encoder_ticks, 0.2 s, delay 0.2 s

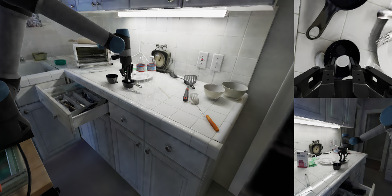R joints -195 -65 96 -125 -90 -123, 645 -33 276, 7 -2 -100, 95 31 6, 25. Camera 67 -769 620, 64 61 -47, 70 -72 2
-170,1306,3139,630,1025,646,25

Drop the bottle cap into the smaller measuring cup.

-171,1316,3146,615,1024,647,4
